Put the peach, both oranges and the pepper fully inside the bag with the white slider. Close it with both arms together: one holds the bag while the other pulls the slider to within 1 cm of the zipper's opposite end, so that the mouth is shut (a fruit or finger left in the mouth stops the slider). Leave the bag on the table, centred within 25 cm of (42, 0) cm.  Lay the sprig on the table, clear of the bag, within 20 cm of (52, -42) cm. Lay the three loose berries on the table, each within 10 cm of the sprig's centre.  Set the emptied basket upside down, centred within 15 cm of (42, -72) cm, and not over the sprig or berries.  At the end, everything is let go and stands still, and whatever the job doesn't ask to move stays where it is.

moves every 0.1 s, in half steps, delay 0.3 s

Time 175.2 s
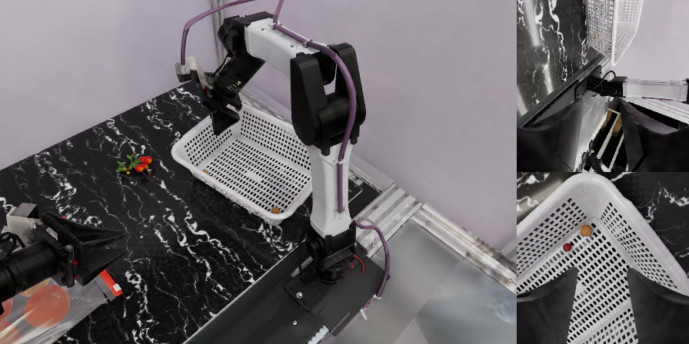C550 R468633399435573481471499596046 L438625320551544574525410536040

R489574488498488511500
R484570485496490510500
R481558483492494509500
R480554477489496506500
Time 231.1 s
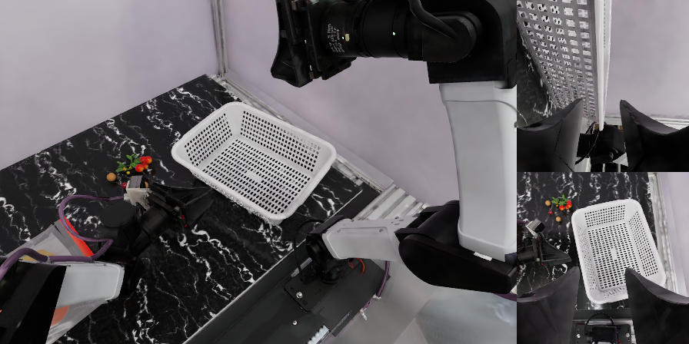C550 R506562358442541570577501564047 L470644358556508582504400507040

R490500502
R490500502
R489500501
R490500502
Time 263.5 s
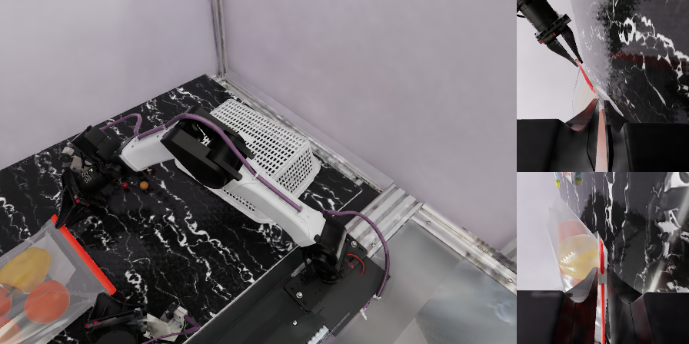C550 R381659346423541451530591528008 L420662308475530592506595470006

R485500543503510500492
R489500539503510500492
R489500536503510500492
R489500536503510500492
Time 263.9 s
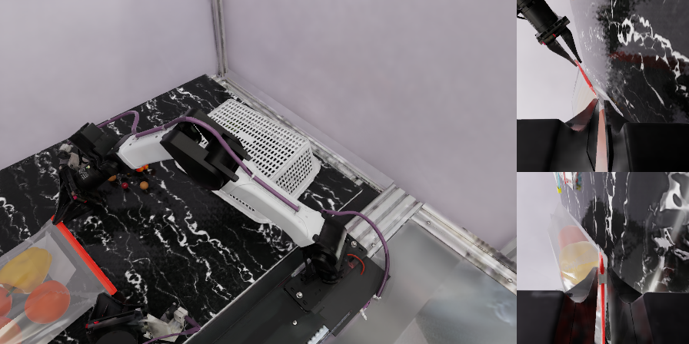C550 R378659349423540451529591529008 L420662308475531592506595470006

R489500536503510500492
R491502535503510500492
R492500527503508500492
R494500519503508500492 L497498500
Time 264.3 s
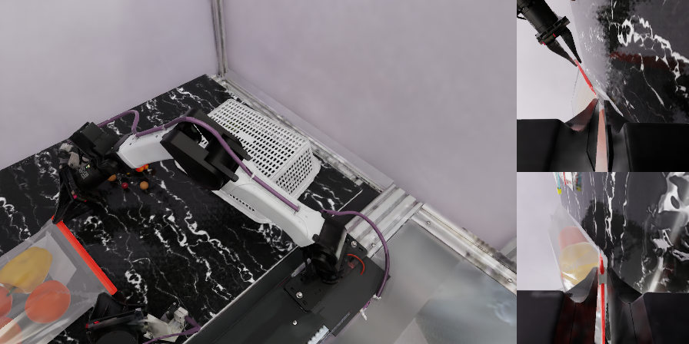C550 R378659350423540451530591529008 L421662308476531592506595470006

R492500517503508500492 L497498497
R494502519504508501492
R494500516504508501492
R494500516503506500492
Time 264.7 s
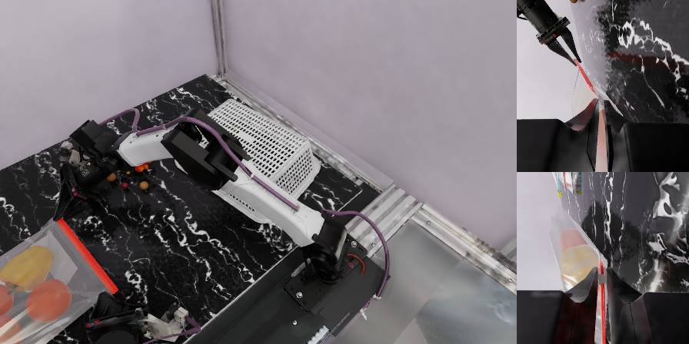C550 R378659351423541451530591528008 L421662308476531592506595470006

R495500514503506500492
R495500514503506500492
R495500514504506501492
R495500514504506501492
R495500514504506501492
R495500514504506501492
R495500512504506501492
R495500512
R496500510
R496500510
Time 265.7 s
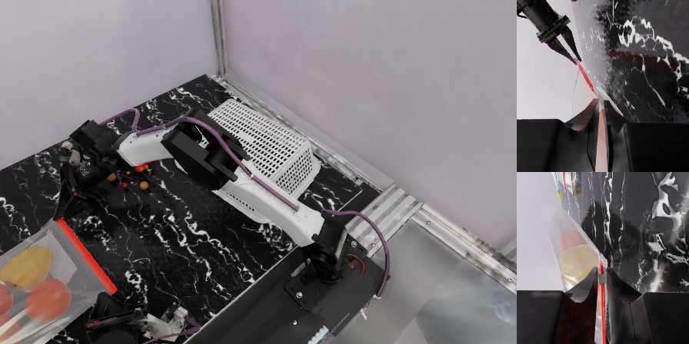C550 R378660351423541452531591528008 L420662308475530592506595470006

R496500510
R496498510
R496500510
R496500510
R496500510
R496500510
R496498510
R496500510
R496498510504502501534 L504500501500502500536
R496498510504502501534 L504500501500502500536
R499500504503500503530 L503498503503502500530
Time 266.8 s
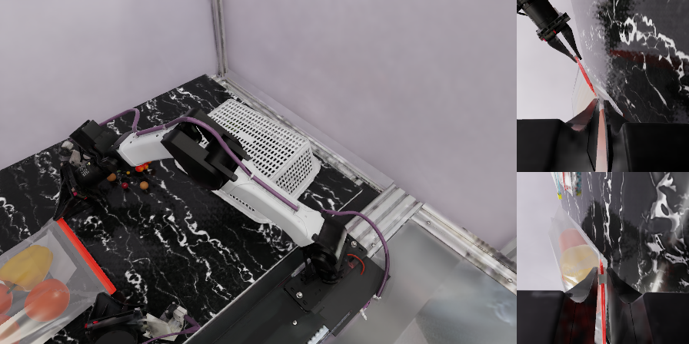C550 R378660351422541452531591527008 L420662308474530592506595471006

R514510464494486497500 L498486509507498498500
R516516431490478493500 L493480510510496498500
R515518417488476492500 L493478510510496498500
R517516430488478492500 L496478510510496498500
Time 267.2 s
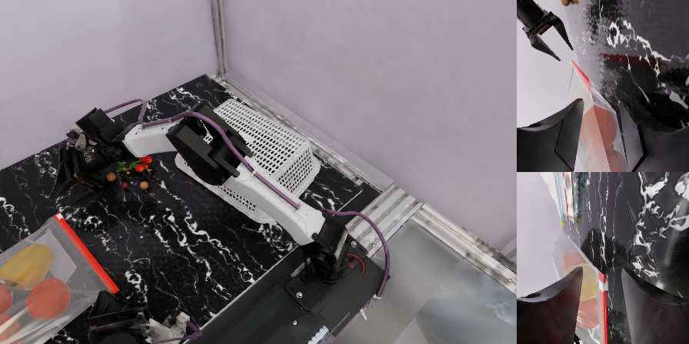C550 R375657365415541466532590530041 L422665307477535591505594466040

R538506464493482483500 L509468484510498498500
R551490503503490476500 L520462456508498500500
R545482522506496478500 L515464454506496500500
R537440533512500481500 L515452441
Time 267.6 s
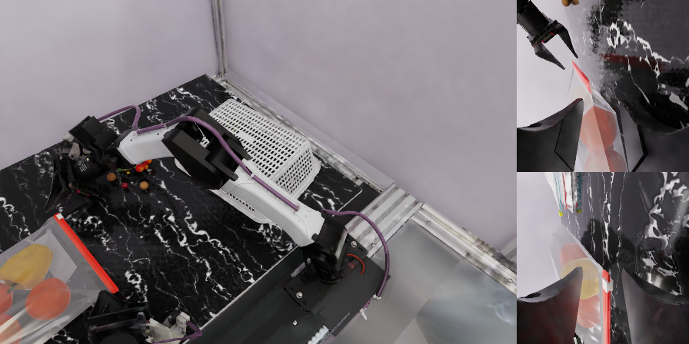C550 R375659355419542459532590530041 L422664307478533592506594467040

R529398540516502485500 L504446436493490505500
R522382538518502489500 L494462444489490509500
R520386534517502493500 L489488458488492511500
R521410530511504494500 L478524477482488517500
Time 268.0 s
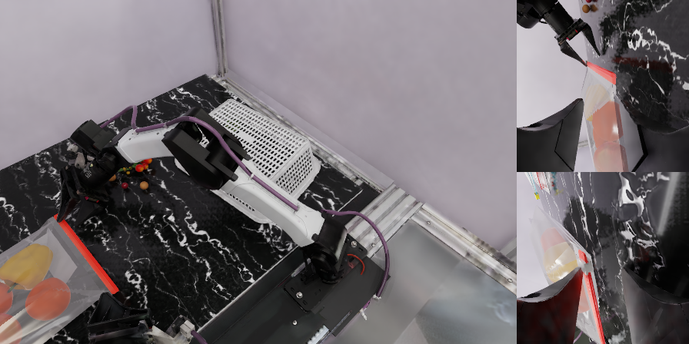C550 R382663353428553455543585531041 L427655303481527595509596475040

R523436526508504494500 L481534485481490518500
R520450526507506493500 L485518492488492511500
R514452526507506495500 L490504496495494506500
R510448528507506498500 L493500499497494503500
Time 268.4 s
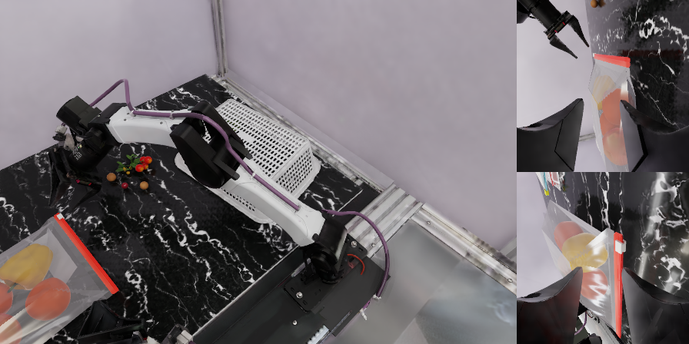C550 R383651354431558457546581537041 L427651297480529594507596472040

R507452528507506498500 L499496501
R510462528507506498500 L500496503
R509476526505506497500
R510494525503506497500
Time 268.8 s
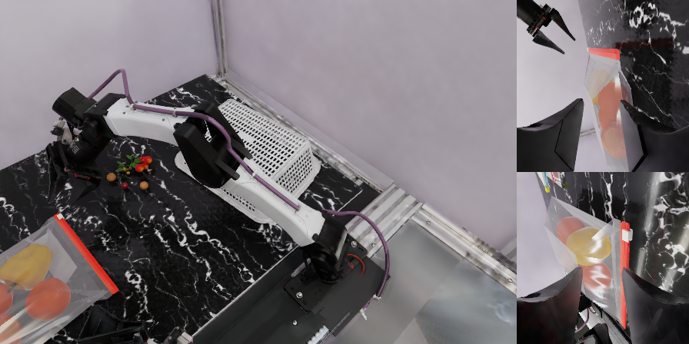C550 R384646355432560458547580538041 L426652296477530592506595470040

R508496524503506497500
R504496525
R504496525
R504496525
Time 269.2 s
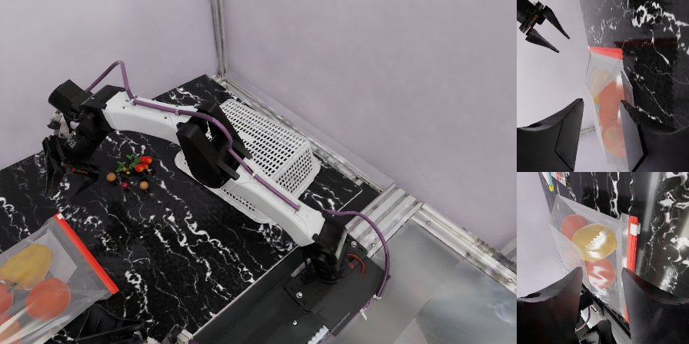C550 R385643355433561459548579539041 L426651296476530592506595471040

R503494524
R501494517
R499494507
hold
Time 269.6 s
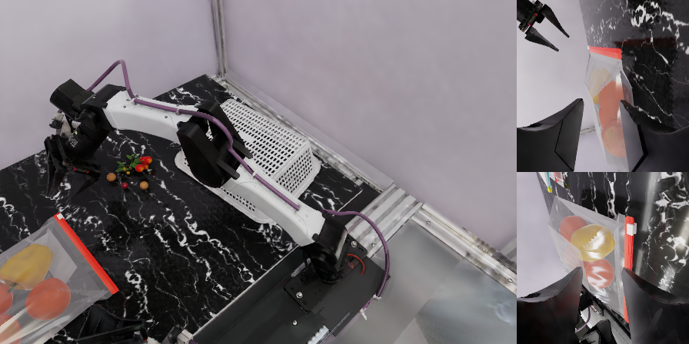C550 R385643357433562460549578538041 L426652296476530592506595470040

R497498495
R497498495
R498498496
hold
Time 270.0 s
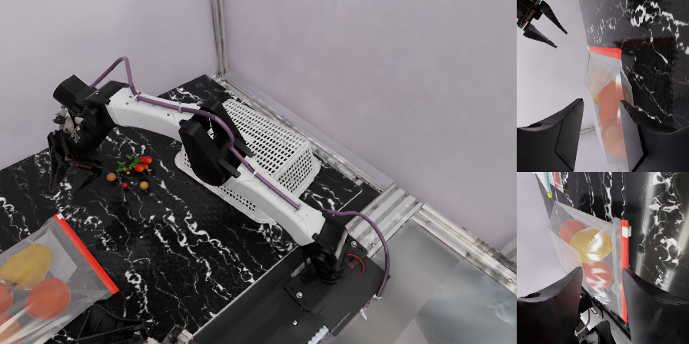C550 R385642359432562462550578538041 L426652296476530592506595470040

hold
hold
hold
hold
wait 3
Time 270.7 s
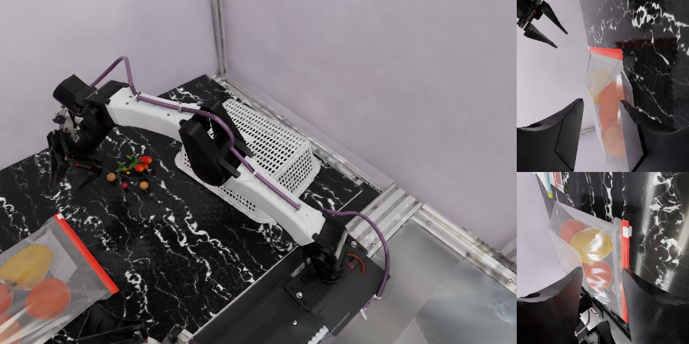C550 R385642359432562462549578538041 L426652296476530592506595471040

hold
hold
hold
hold
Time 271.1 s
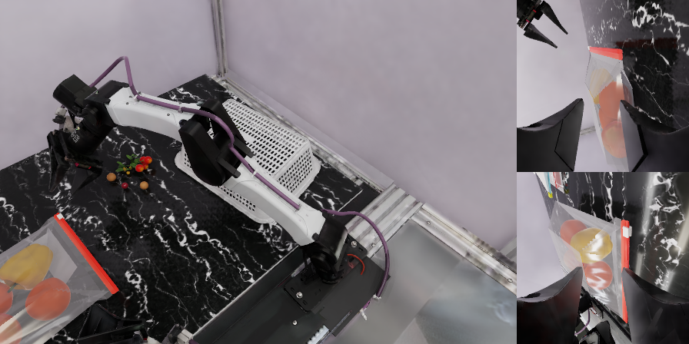C550 R385642359432562462549578538041 L426652296476530592506595471040

hold
hold
hold
hold
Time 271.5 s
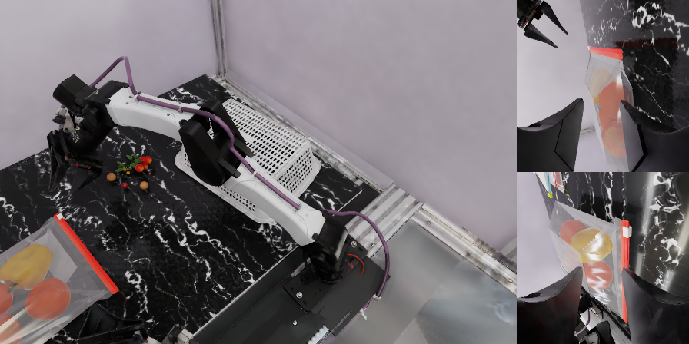C550 R385642359432562462549578538041 L426652296476530592506595471040

done
